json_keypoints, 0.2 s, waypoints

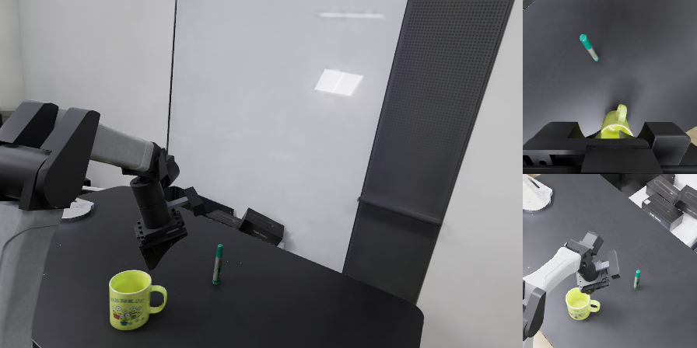R 368 115 135, 28 -14 -95, -57 -82 -5, 34. Camera -99 -365 559, 86 43 -28, 48 -87 14
{"arm": {"points": [333.6, 131.8, 249.1, 383.4, 137.4, 136.7, 352.2, 93.0, 133.8]}}

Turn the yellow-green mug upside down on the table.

{"arm": {"points": [355.4, 103.3, 240.6, 383.2, 125.8, 122.4, 344.4, 81.6, 119.5]}}
